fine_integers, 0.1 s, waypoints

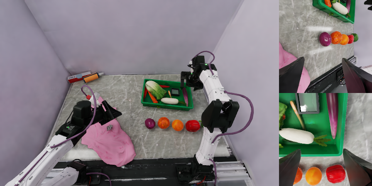R 471 -348 172, 43 -7 -90, -15 -99 0, 85. L 264 122 205, 64 -60 -47, -7 -66 75, 75. Camera -73 5 823, 62 -3 -79, -4 -100 1
47146,-34777,17227,30160,-2289,6979,8453,26354,12249,20454,21540,2854,8231,7461

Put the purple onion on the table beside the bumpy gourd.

done
